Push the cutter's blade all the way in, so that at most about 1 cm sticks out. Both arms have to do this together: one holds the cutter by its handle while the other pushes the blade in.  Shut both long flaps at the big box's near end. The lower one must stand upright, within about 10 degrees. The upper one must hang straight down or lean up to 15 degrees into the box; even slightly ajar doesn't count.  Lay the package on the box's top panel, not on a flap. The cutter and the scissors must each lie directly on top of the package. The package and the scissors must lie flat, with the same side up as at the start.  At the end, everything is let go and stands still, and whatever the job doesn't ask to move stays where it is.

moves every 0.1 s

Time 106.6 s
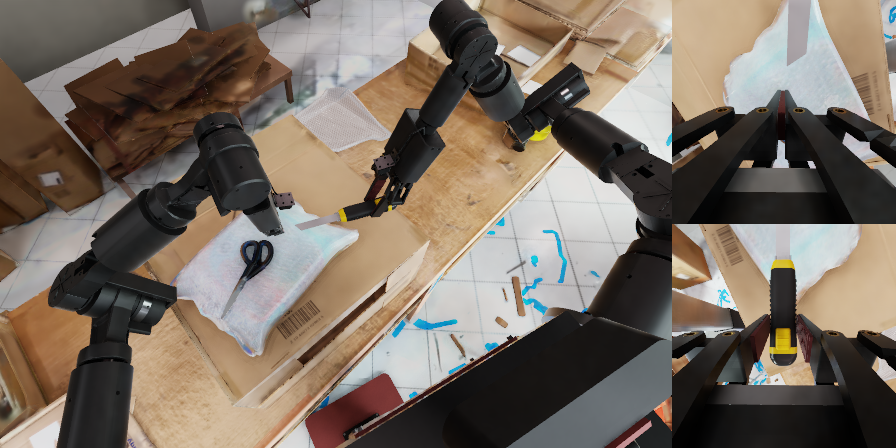C559 R520667355468594490470500595034e600636390 L470672343505598519531517407000e409628293

L512500501
L514500501
L513500502
L514500503
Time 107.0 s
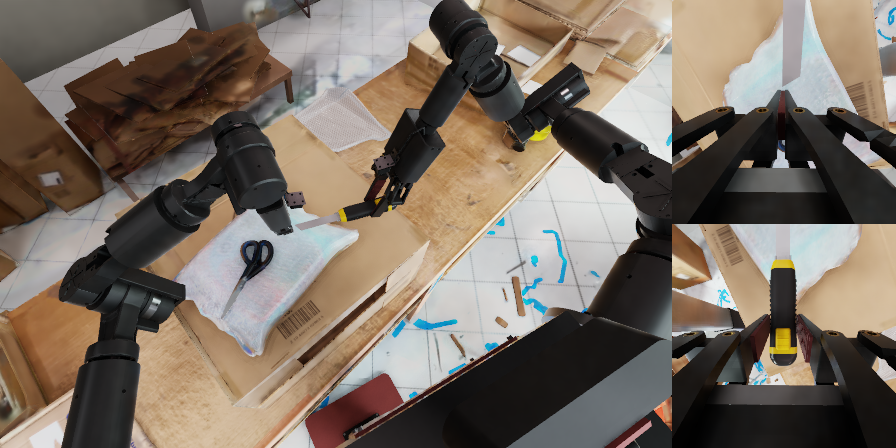C559 R520667355468594490470500595034e600636390 L475672344505598519531517406000e413627295

L514500503
L509500502
L510500503
L513500504
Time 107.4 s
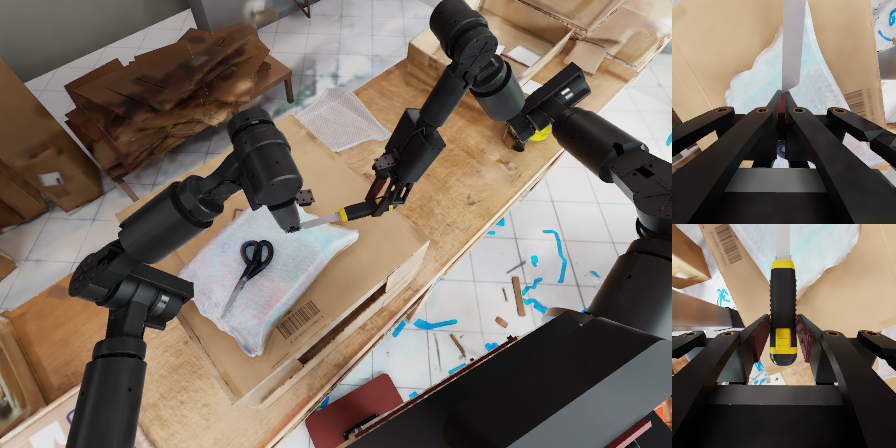C559 R520668356469595490470500595034e600636390 L479672345504598519532517407000e417626296

L515499504
L512499503
L512499504
L514500504
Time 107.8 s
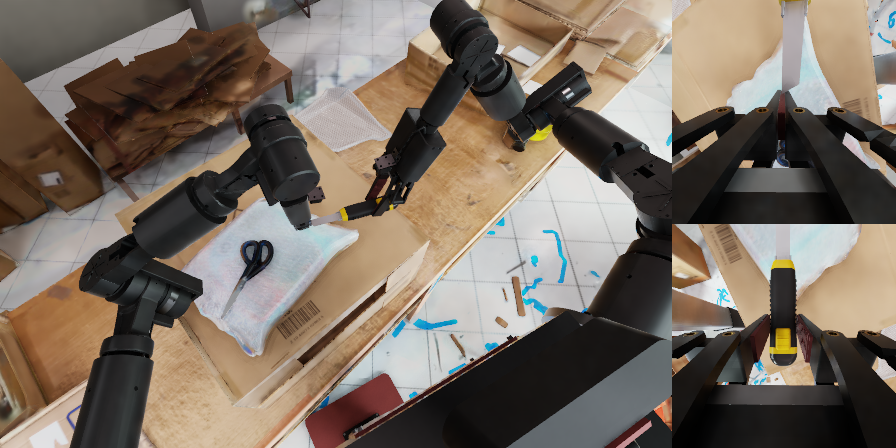C559 R521667356469595490470500595034e600636390 L484672347504598519532517407000e421625297

L515500504
L512500503
L511499503
L511499504
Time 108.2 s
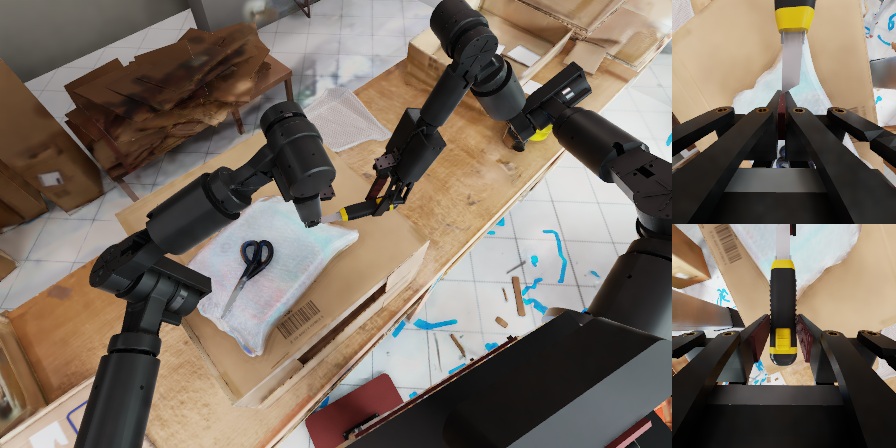C559 R521668356469595490470500596034e600636390 L488672348504598519532517407000e425623298

L512500504
L511500503
L509500502
L506500501
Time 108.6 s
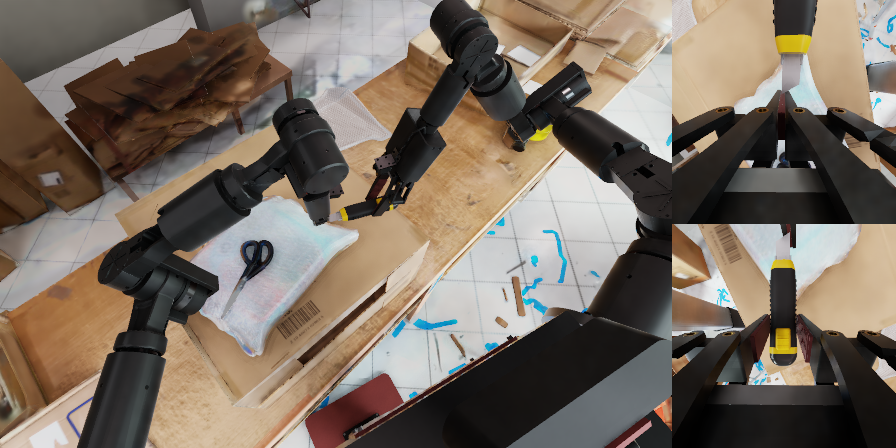C559 R521668356469595490470500596034e600636390 L492672349504598519532517407000e428622298

L506500501
L507499502
L507499502
L507500502
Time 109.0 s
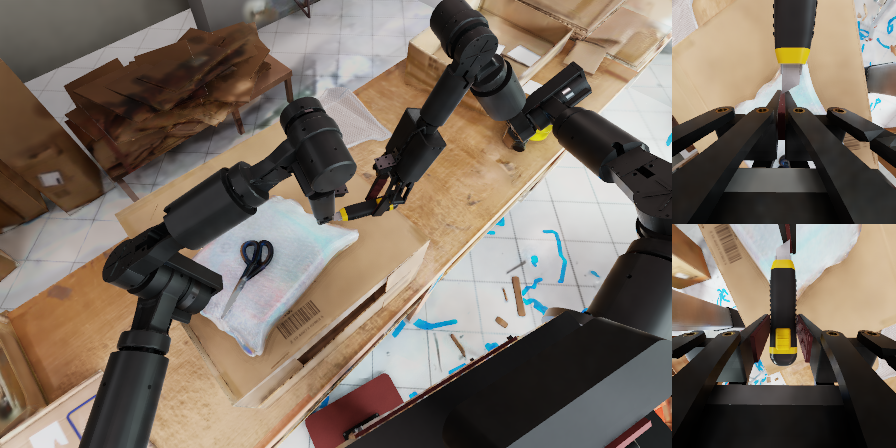C559 R521668356469595490470500595034e600636390 L494672350504598519532517407000e430622298

L506500502
L505500502
L505500501
L505500501
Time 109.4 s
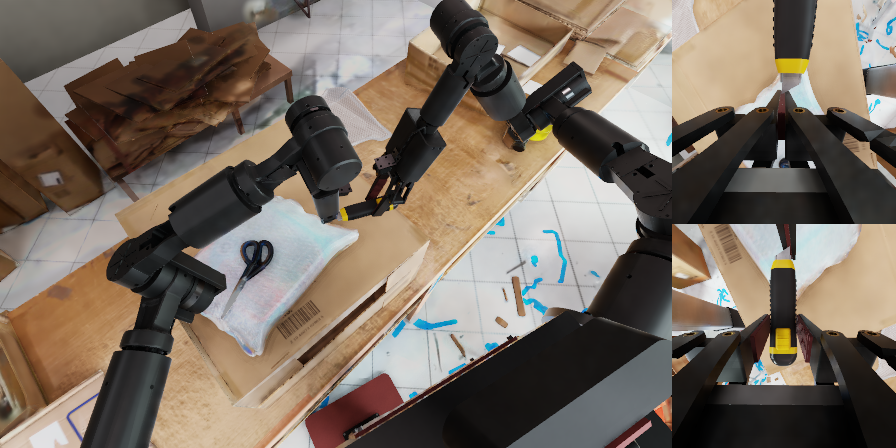C559 R521668356469595490470500595034e600636390 L496672351504598519532517407000e432621299

L504500501
L503499501
L503499501e498494500
L504500501e498493500
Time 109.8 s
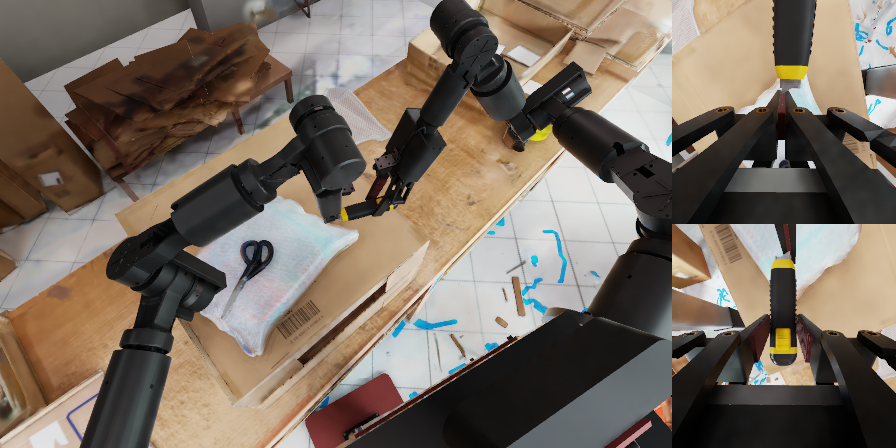C559 R521668356469595490470500595034e600636390 L497672351504598519532517407000e432620299

L503500501
L503500501
L503499501
L503499501
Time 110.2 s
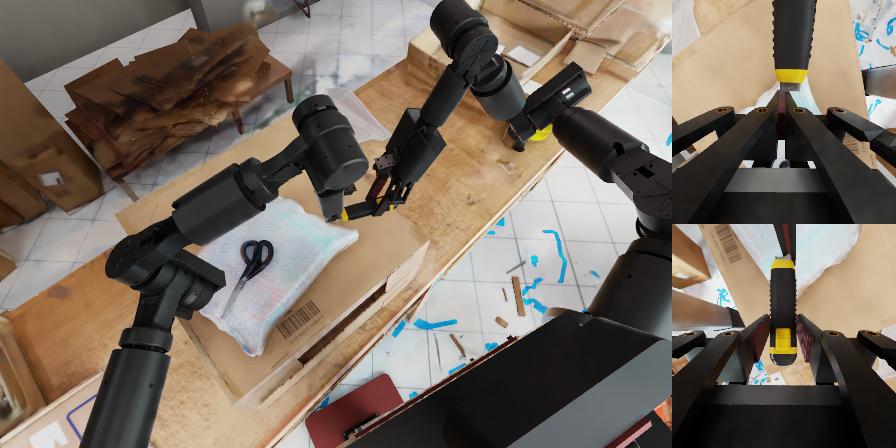C559 R521668356469595490470500595034e600636390 L498672351504598519532517407000e433619299

L504500501
L504500501
L503500501
L503500501
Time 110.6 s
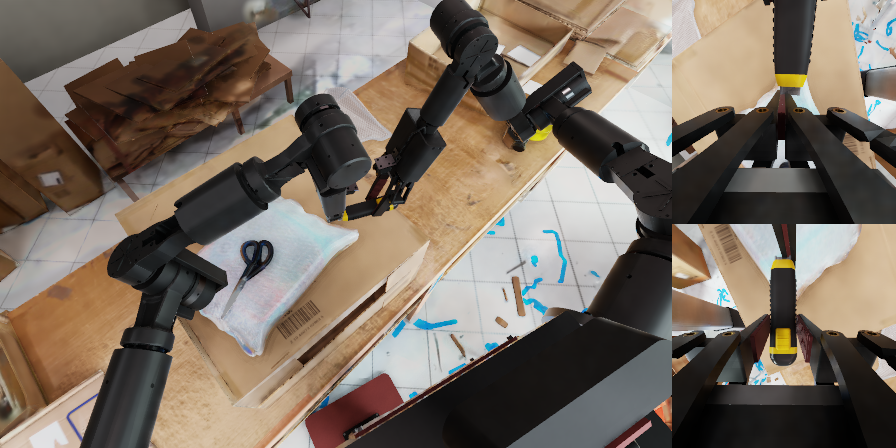C559 R521668356469595490470500595034e600636390 L499672352504598519532517407000e433618299

L504499501e499493500
L503499501e497493500
hold
hold
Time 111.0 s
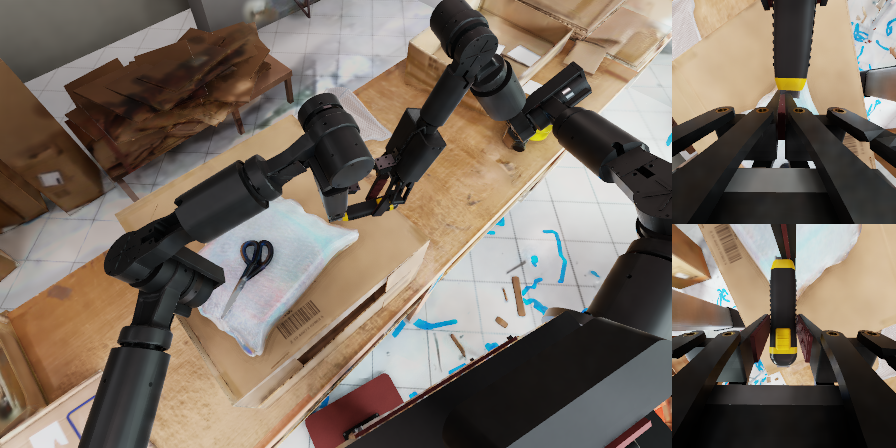C559 R521668356469595490470500595034e600636390 L499672352504598519532517407000e433617299

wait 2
L495499498
L489498496
L486497496
L485497496
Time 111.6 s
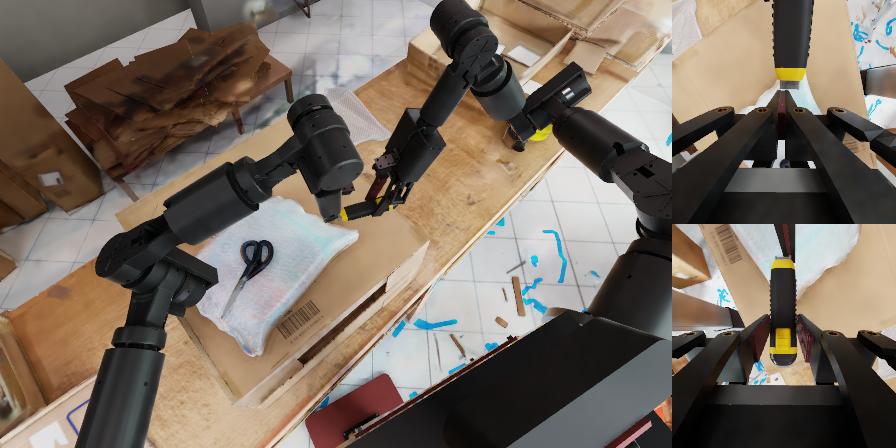C559 R520667356469594490470500595034e600636390 L496671351505598520531518407000e430617299

L486498496
L486498496
L486497496
L487497496
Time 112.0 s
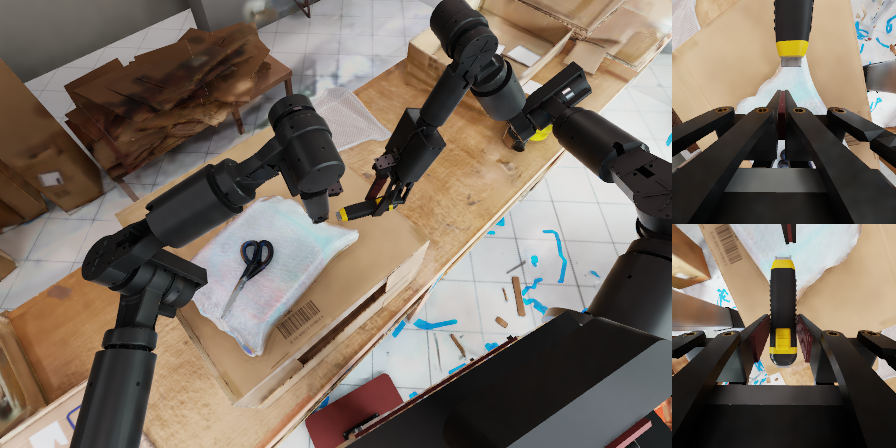C559 R520667356469594490470500595034e600636390 L491670349505598520531518407000e425618298

Re505496502 L487497496500500500540
Re506495503 L486497496500500500540
L485497496500500500540
L486498495500500500540
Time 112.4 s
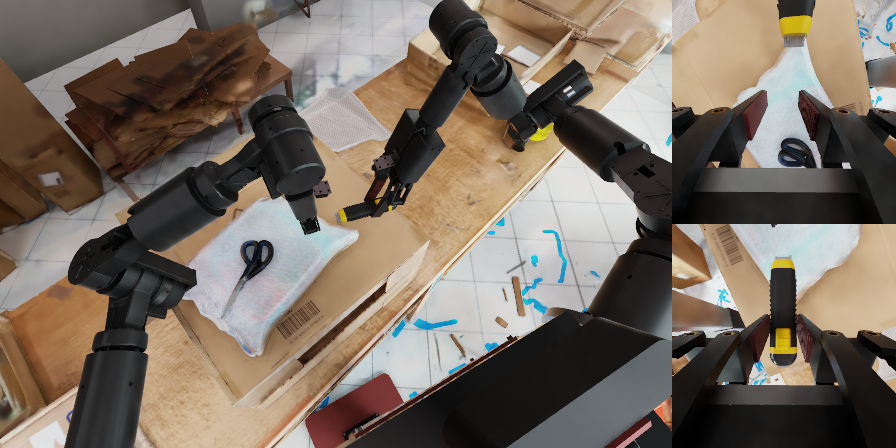C559 R520667355469594490470500595034e601635391 L486668347505598520531518407046e420619297

L486497495500500500540
L485497496500500501534
L485497496500500501519
L487498496500500500507
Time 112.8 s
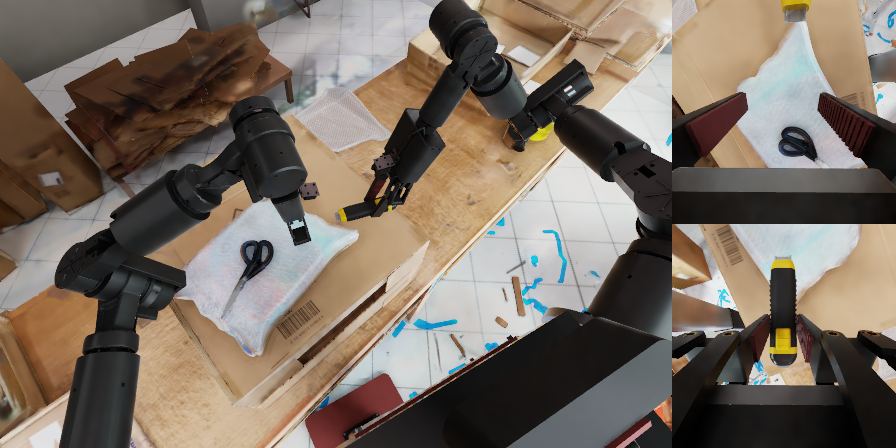C559 R520667355468594490470500595034e601635391 L480667345505598520531518407084e416619296

R495501500 L488497497
R490501500500501501500 L486497496
R488501499 L486497496
R489501499500501500500e494495499 L486497496
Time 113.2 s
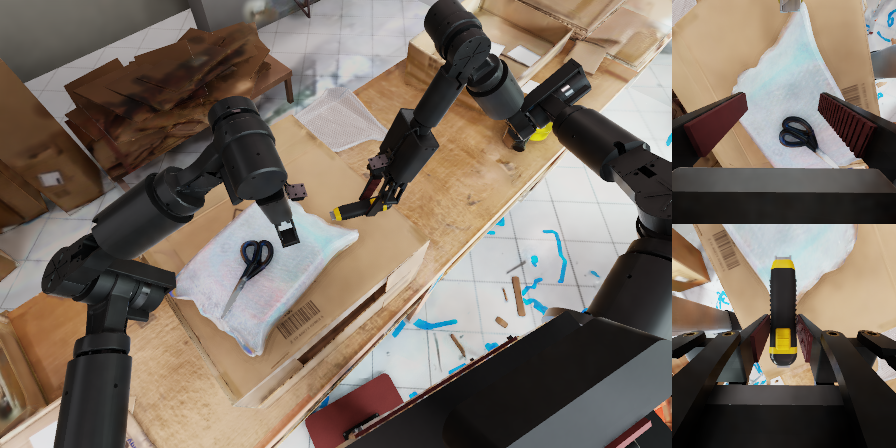C559 R516668356468594490471500596034e599635390 L475666344505598520531518407085e411619295

R489500500e493494499 L485496496
R489500501500501500500 L485496495
R488501500500502500500 L486497495
R490501499 L488498496
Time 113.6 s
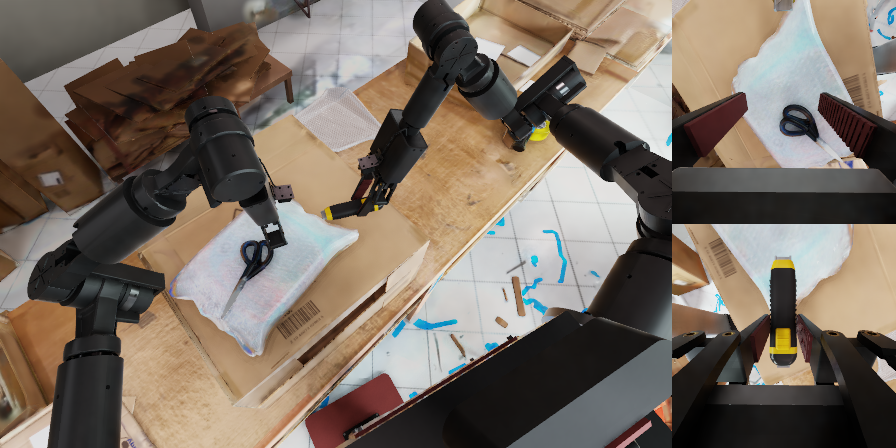C559 R512668356468594491473500596034e596633389 L470664342505598520531518407085e407620293

R490501499 L487497497
R489500500500501500500 L486497496
R488500500 L486497496e493505497
R488501499500501500500 L486497496e494505497
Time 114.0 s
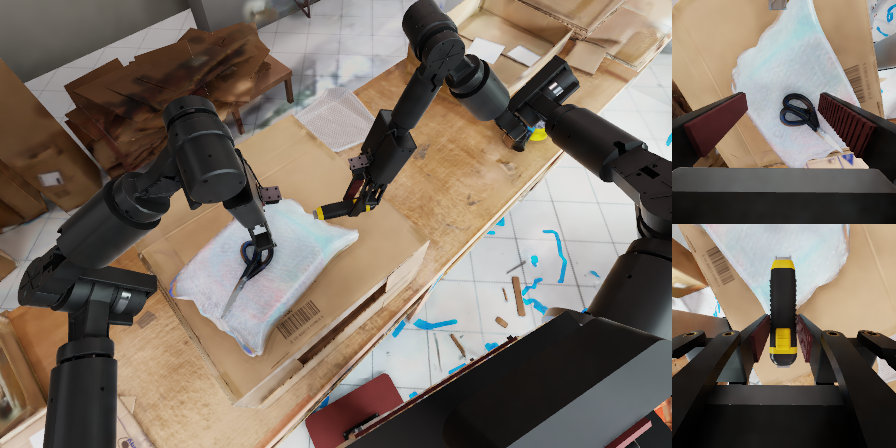C559 R507668356468594491475500597034e593633388 L464663340505598520531517406085e404621292

R488501499 L486497495
R489501500500501500500 L485496495
R489500500 L485496496
R490500499500501500500 L487497497
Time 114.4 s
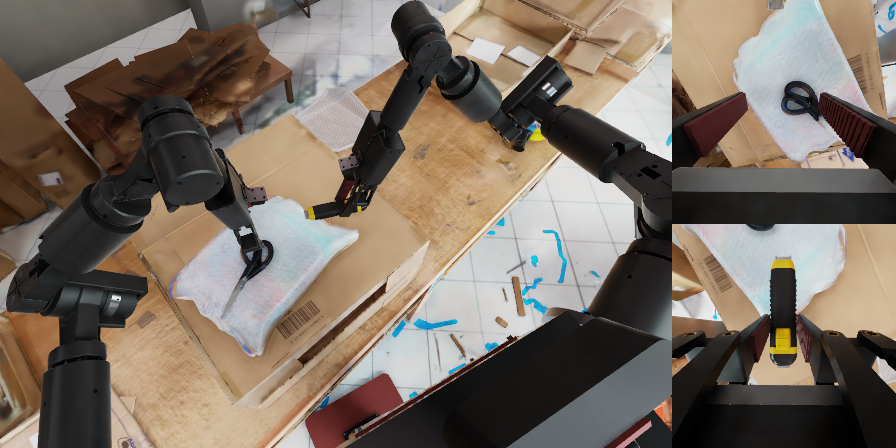C559 R503669356468594492476500597034e589633387 L459661339505598520531518407085e400621290

R489501499500502500500 L488498496
R489501500 L487497496
R489500500 L486497496
R488501500500501500500 L485497495
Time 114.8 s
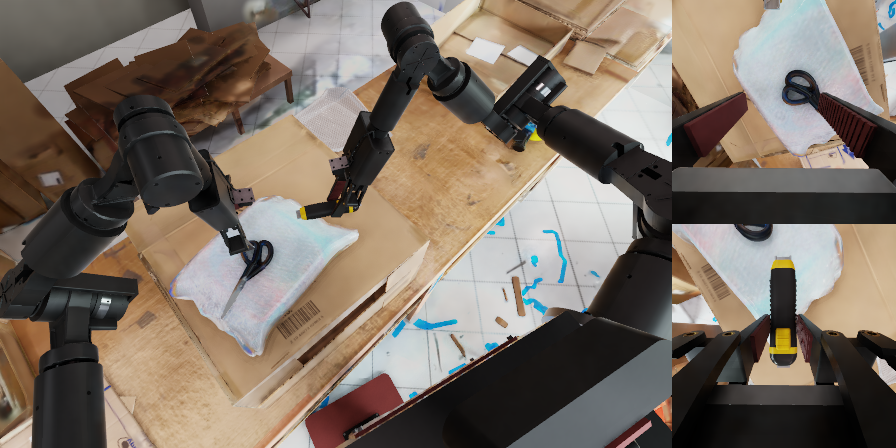C559 R498669356468594492478500598034e586632385 L454660337505598520531518407085e396621288

R488501499 L485497495
R489501499500501500500 L486497496
R489500500500502500500 L486497496
R490500500 L487497496
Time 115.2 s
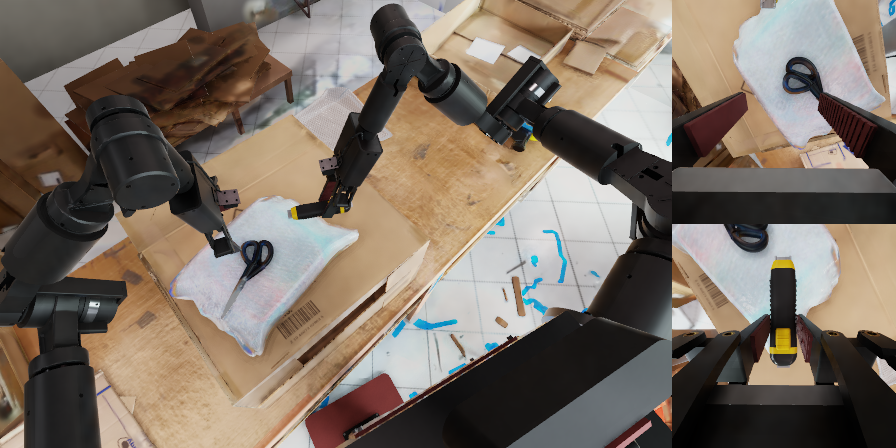C559 R493669356468594493480500598034e582631384 L448659335505598520531518407085e393621286

R489501499 L487497496
R489501499500501500500 L486497496
R489501500 L486496496
R488500500500501500500 L486496496
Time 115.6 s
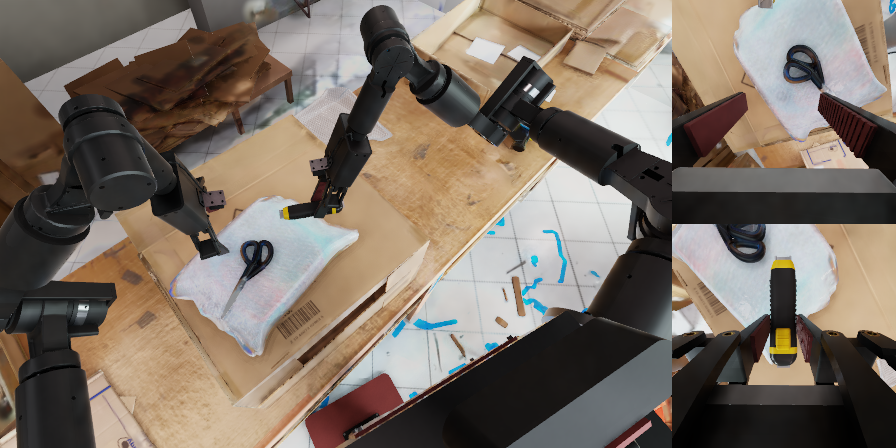C559 R489670356467594493482501598034e579631382 L443657334505598520531518407085e389621284

R488500500 L486497495
R489501499501501500500 L485497495
R489501499500502500500 L486497496
R490501500 L487497496e496503497
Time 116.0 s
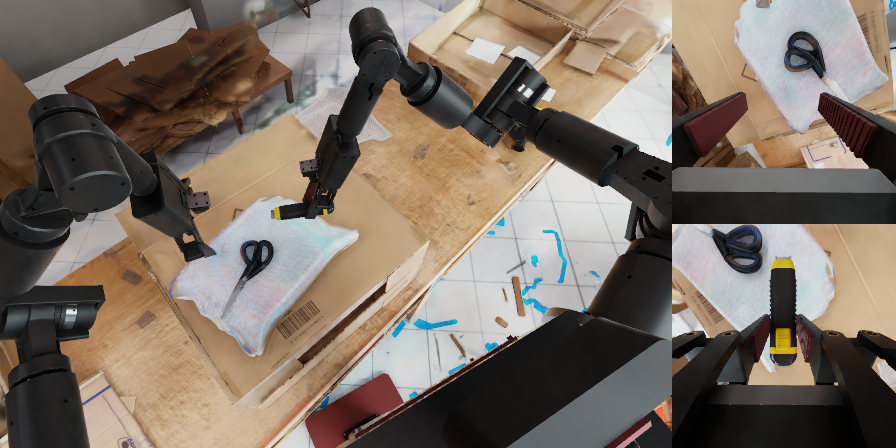C559 R484670356467594494484500599034e576630380 L437656332505598520531518407085e386621282

R489502500500501500500 L493499497
R487502500500502500500
R486503499
R486503499501501500500
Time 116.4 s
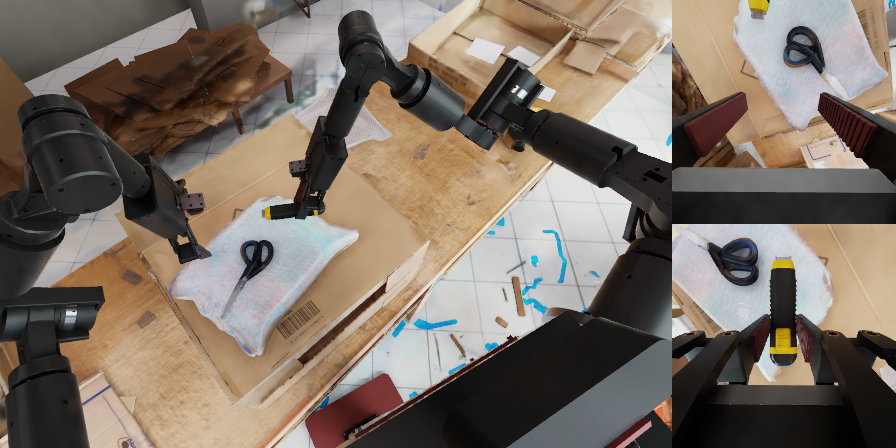C559 R479671356467594495486500599034e573629378 L436656331505598520531517407085e386622281

R486503499501502500500
R486503499
R491502500
R495504500
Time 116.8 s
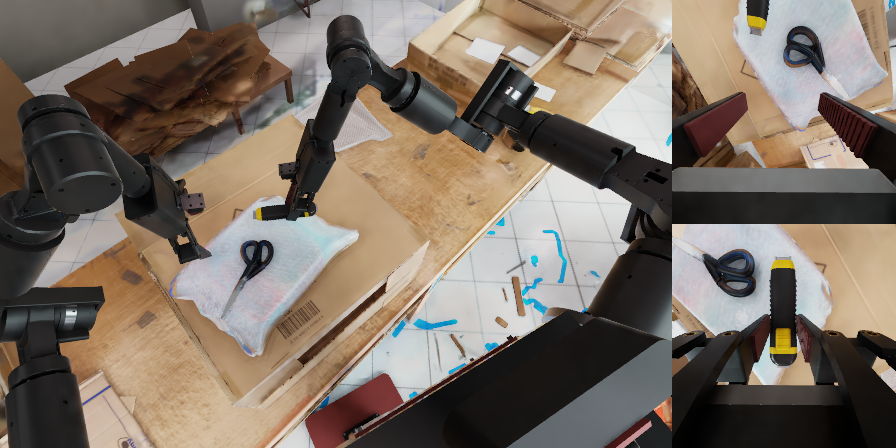C559 R474672356467594496488500599034e570628375 L436656331505598520531517407085e386622281

R495507500
R495509500
R496508499
R498508499
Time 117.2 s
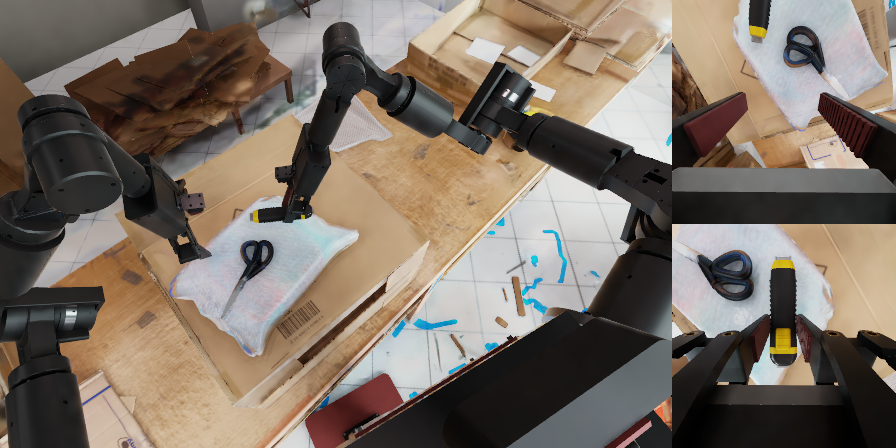C559 R472675356467594496488500599034e569629375 L436656331505598520531517407085e386622281

R499507500
R500507501
R500506500
R500506500
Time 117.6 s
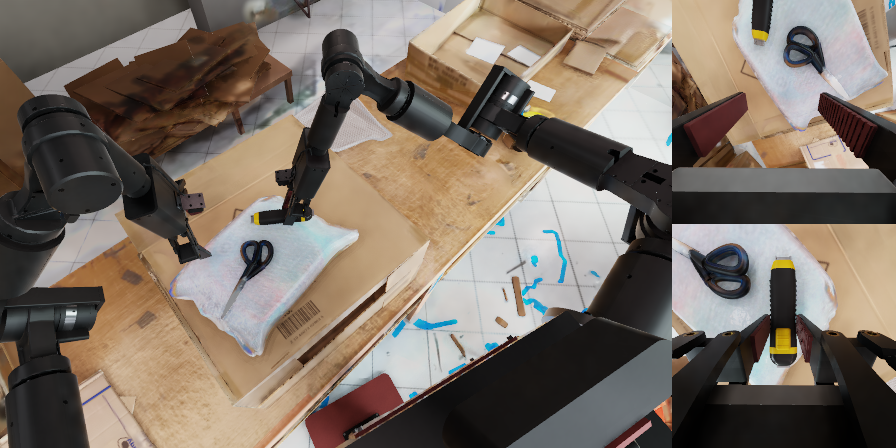C559 R472677356467594496488500599034e570631375 L436656331505598520531517407085e386622281

R500505500
R500504500
R500504500
R500504500
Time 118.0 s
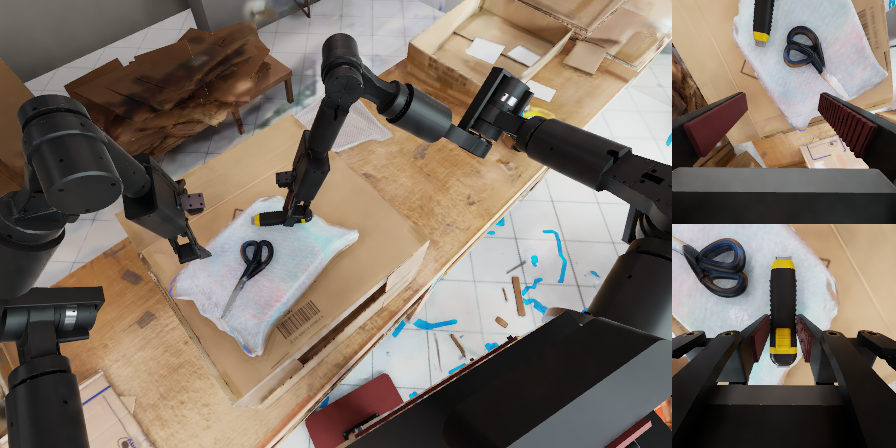C559 R472679356467594496488500599034e570632375 L436656331505598520531517407085e386622281

R500503500
R500503500
R500503500
R500503500
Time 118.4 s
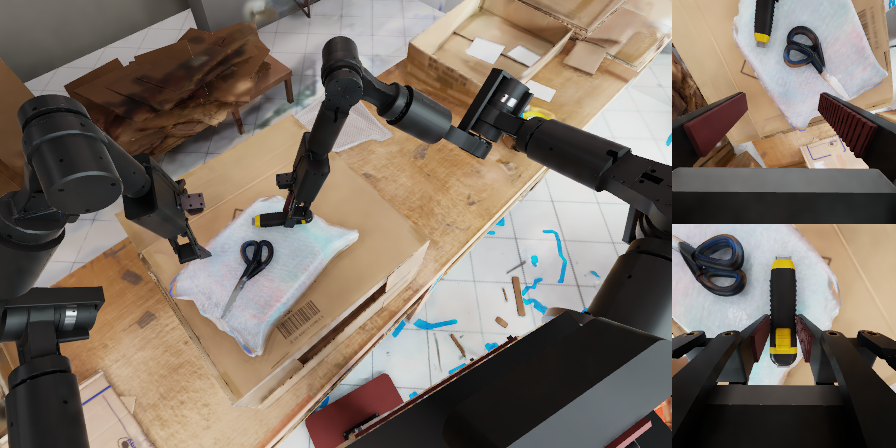C559 R472680356467594496488500599034e570633375 L436656331505598520531517407085e386622281

R500503500
R500503500
R500503500
R500502500
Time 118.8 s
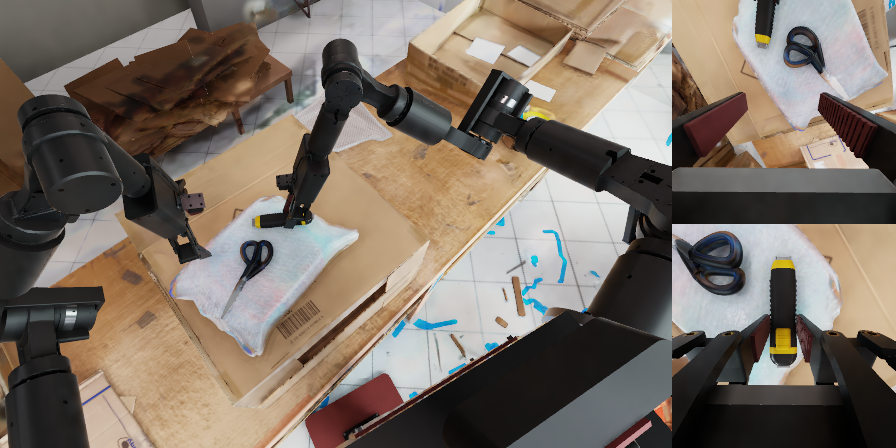C559 R472681356467594496488500599034e571633375 L436656331505598520531517407085e386622281

R500503500
R500503500
R500503500
R501503500
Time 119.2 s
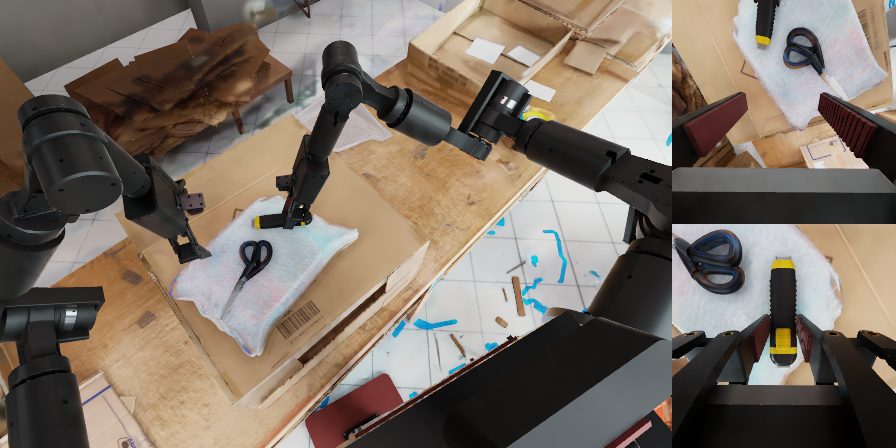C559 R472682356467594496488500599034e571634375 L436656331505598520531517407085e386622281

R501502500
hold
hold
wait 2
R500501500500501500523
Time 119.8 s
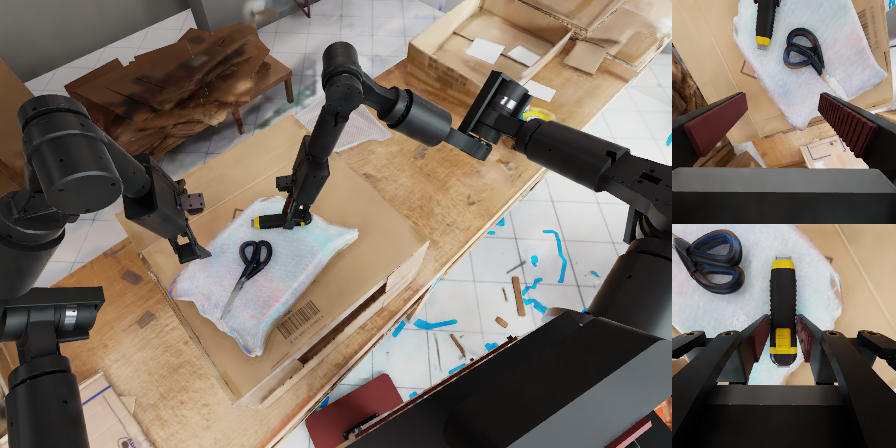C559 R472682356467594496488500599036e571634375 L436656331505598520531517407085e386622281

R500501501500501500523
R500500500500500500517
hold
hold
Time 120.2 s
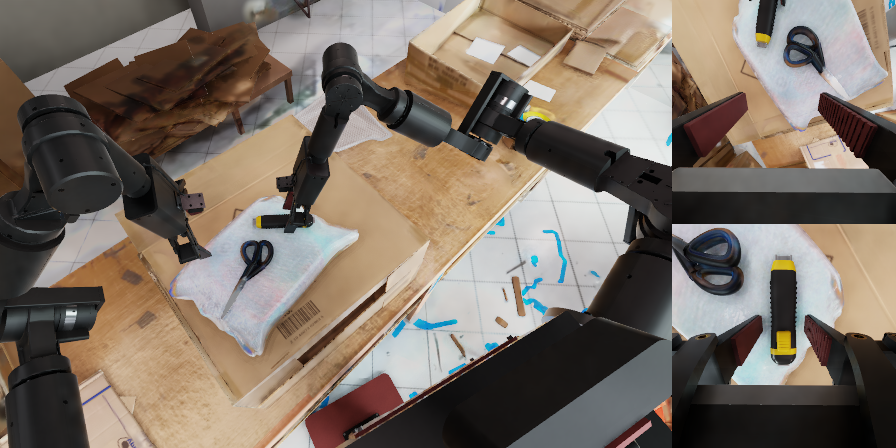C559 R472683356467594496488500599055e571634375 L436656331505598520531517407085e386622281

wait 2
R500494500
R500488500
R500485500
R500485500
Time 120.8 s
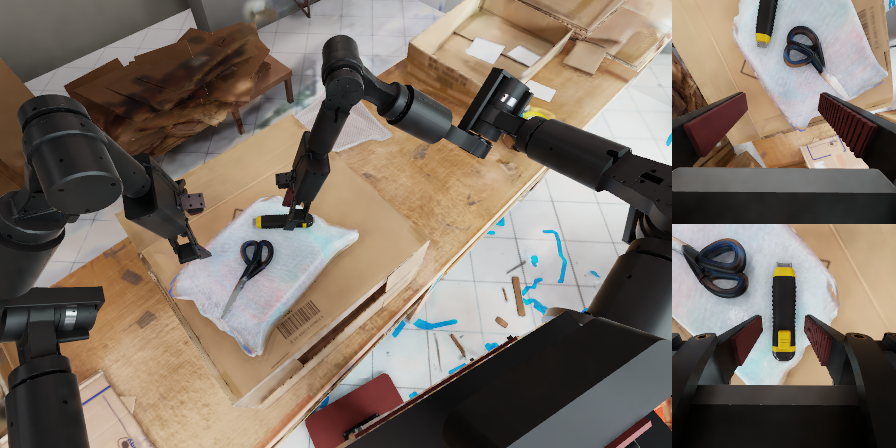C559 R472679356467594497488499599055e570632375 L436656331505598520531517407085e386622281

R500485500
R499491500
R501491501500500500530
R504489502500500500530
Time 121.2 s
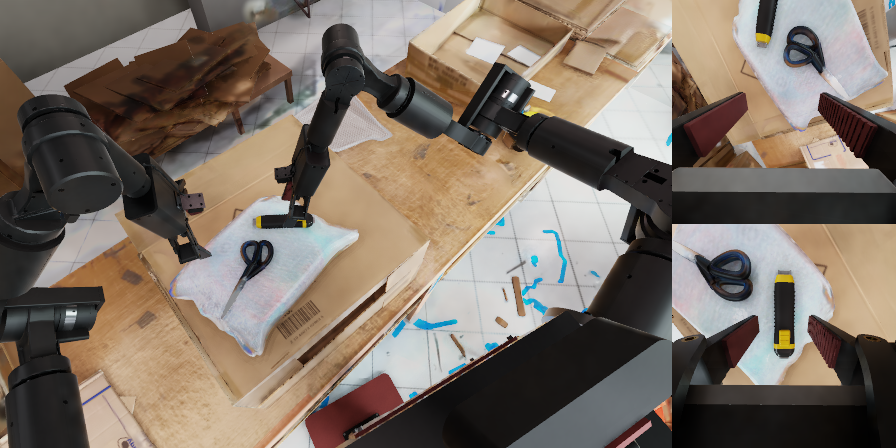C559 R472674356467594496488500599071e569629375 L436656331505598520531517407085e386622281

R505486503500500500522
R505486503500500500506
R504486502
R503489502
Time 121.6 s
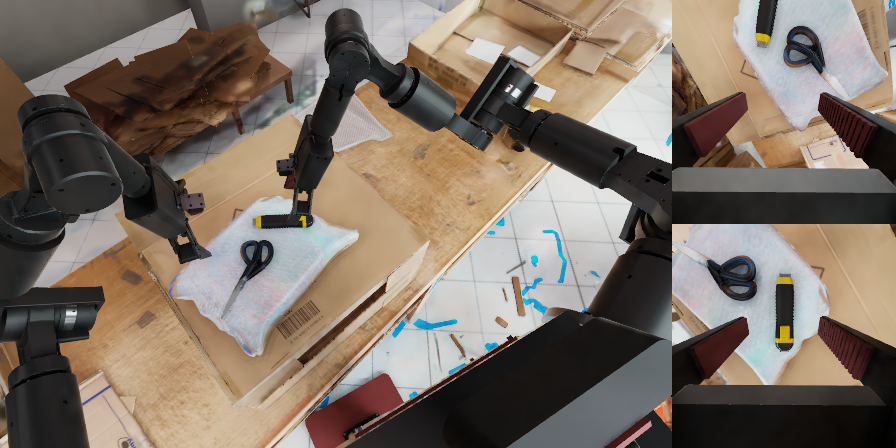C559 R474669356467594496488500599085e569626375 L436656331505598520531517407085e386622281

R506490504
R509491505
R510492505
R511491505
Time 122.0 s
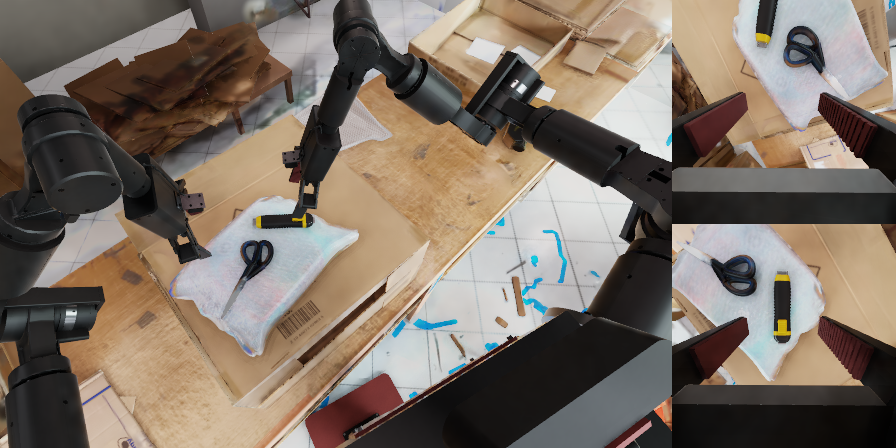C559 R477665358467594496488500599085e571625377 L436656331505598520531517407085e386622281

R511491506
R510491506
R510492505
R509493505
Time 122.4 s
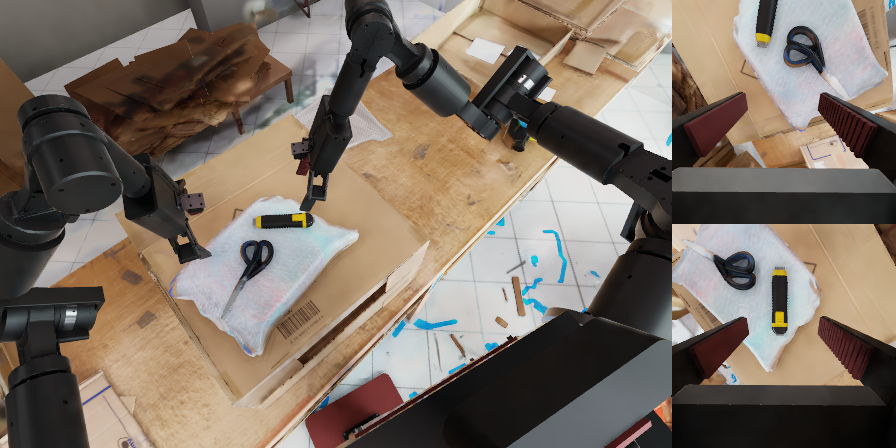C559 R482661360467594496488500599085e573624379 L436656331505598520531517407085e386622281

R509493505
R510492505e504502503
R510492505e504502503
R510492505
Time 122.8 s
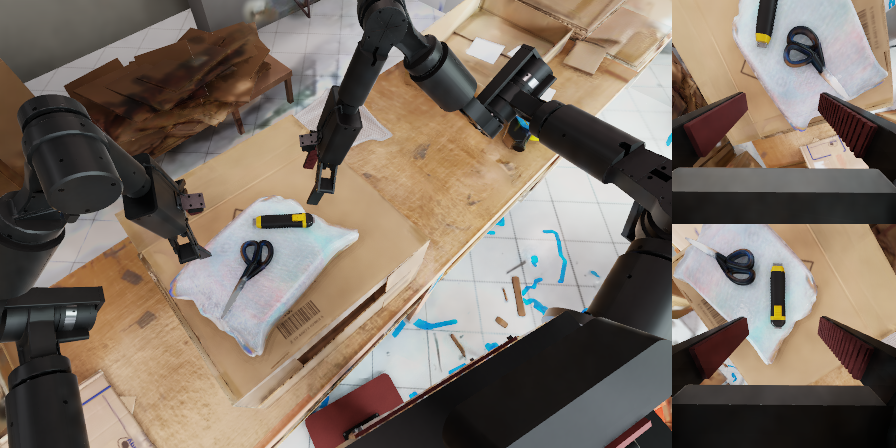C559 R486658362467594496488500599085e575623381 L436656331505598520531517407085e386622281

R511491506
R511492506
R510492505
R509493504
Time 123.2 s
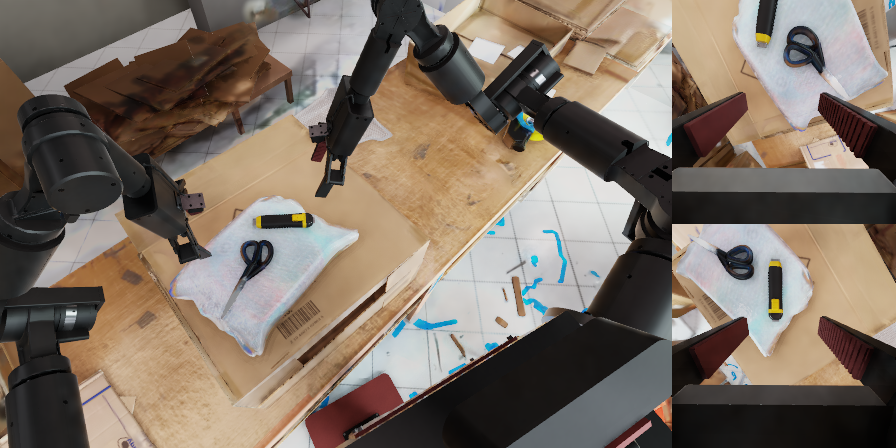C559 R490655364467594496488500599085e577622382 L436656331505598520531517407085e386622281

R505496503
hold
hold
hold
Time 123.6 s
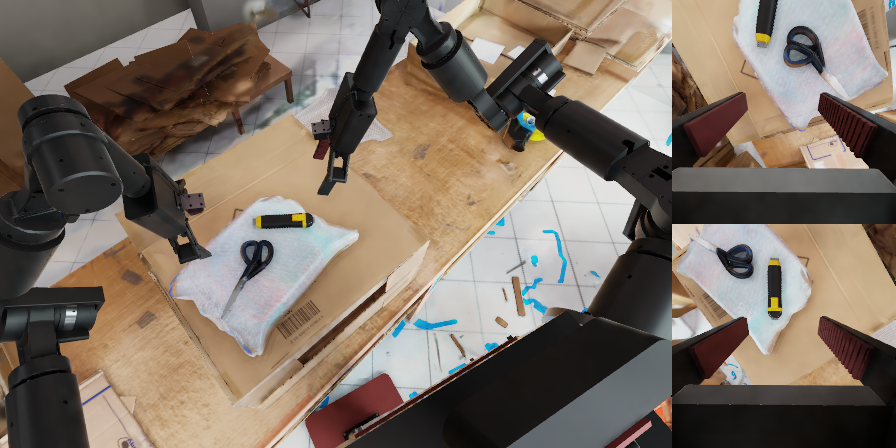C559 R491654365467594496488500599085e578622383 L436656331505598520531517407085e386622281

hold
hold
hold
hold
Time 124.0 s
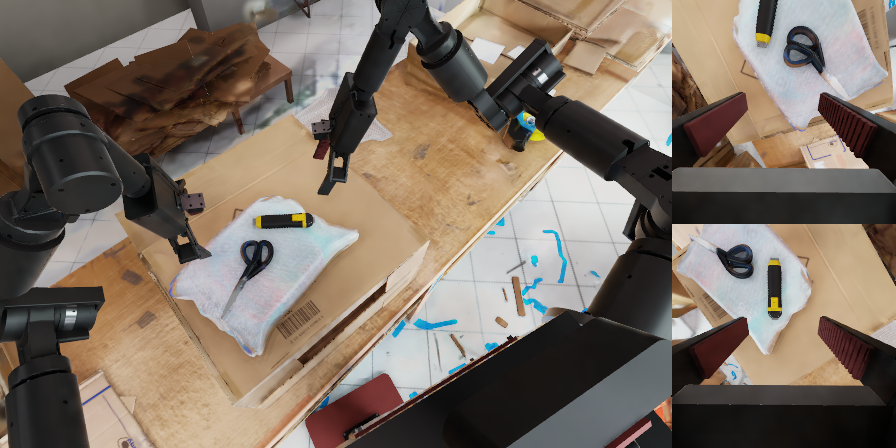C559 R491654365467594496488500599085e578622383 L436656331505598520531517407085e386622281

hold
hold
hold
hold
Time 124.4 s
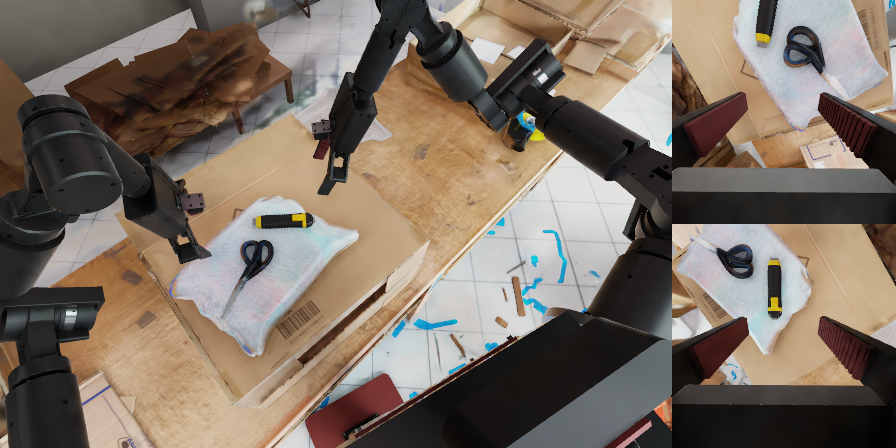C559 R491654365467594496488500599085e578622383 L436656331505598520531517407085e386622281

hold
hold
hold
hold
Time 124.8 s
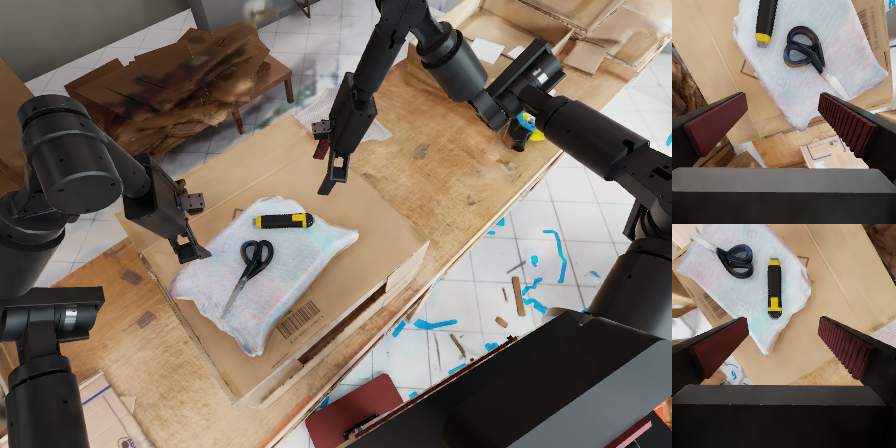C559 R491654365467594496488500599085e578622383 L436656331505598520531517407085e386622281

done
